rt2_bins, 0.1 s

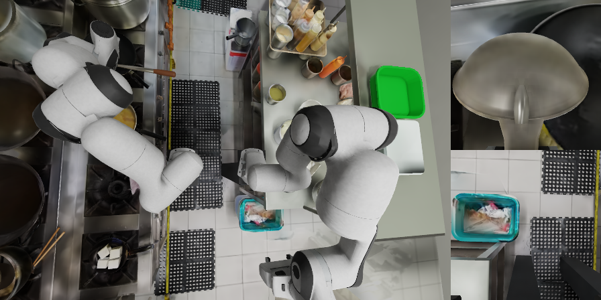R -328 -207 395, 1 1 -100, -2 100 1, 78. L 583 570 170, 7 38 -92, 98 -18 0, 12. Camera 54 105 1045, 9 -15 -98, -1 -99 15

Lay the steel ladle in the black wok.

0 128 128 128 128 128 128 0 140 129 128 128 128 127 255
